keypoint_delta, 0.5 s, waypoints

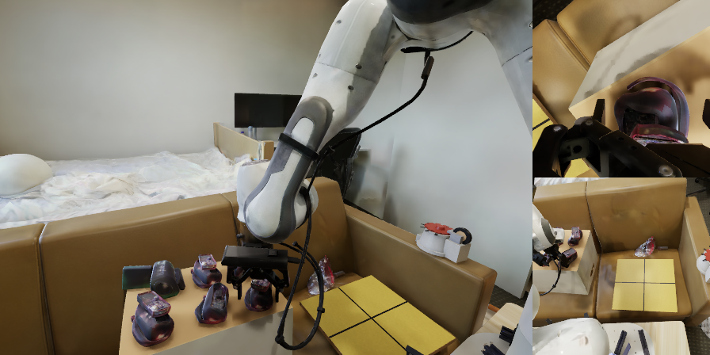R -19 467 533, 1 100 -6, -99 1 12, 85. Camera 776, 0 28 96, 100 0 0

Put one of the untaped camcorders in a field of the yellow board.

R500516499499500501499500501
